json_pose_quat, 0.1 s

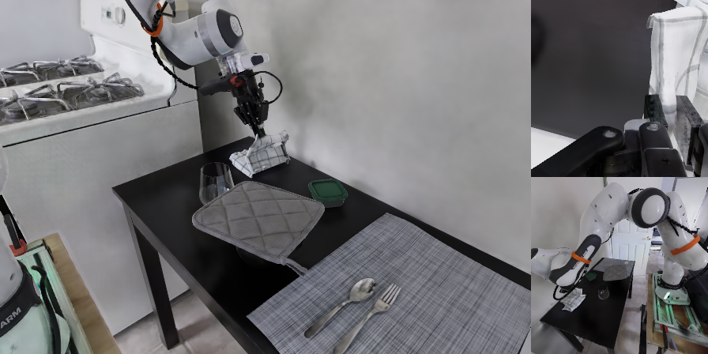R 643 210 123, 11 -37 -92, -4 93 -37, 9. Camera 99 -434 509, 56 63 -54, 75 -66 1
{"arm": {"position": [0.643, 0.210, 0.123], "rotation": [0.049, -0.028, 0.981, -0.188], "gripper": 0.009}}

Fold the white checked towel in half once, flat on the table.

{"arm": {"position": [0.659, 0.220, 0.116], "rotation": [0.071, -0.028, 0.973, -0.216], "gripper": 0.000}}
